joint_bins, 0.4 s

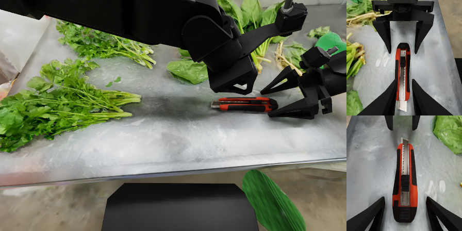R joints -92 69 112 -109 -63 46 14, 431 -201 19, 0 74 -67, 100 0 0, 62. L joints 97 -16 -104 114 94 7 -35, 427 -116 81, -1 -66 -75, -100 -1 1, 22. Torso joints 220. Base. Camera 220 24 318, 50 1 -86, 1 -100 0

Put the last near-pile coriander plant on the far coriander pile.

126 128 128 128 124 134 132 158 140 105 131 146 139 127 97 61 128 128 128 128
